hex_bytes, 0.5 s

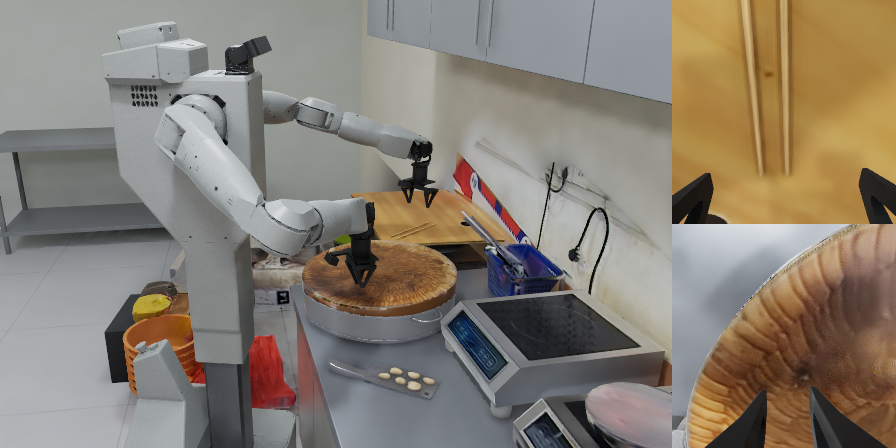R 71 765 1604, 0 100 0, -36 0 93, 27. L 320 734 2254, -1 100 -3, -68 2 73, 89. Camera 935, 0 34 94, 100 0 0

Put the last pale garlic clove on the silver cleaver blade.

776B937EE7F07F760BB0A800800800800800800000
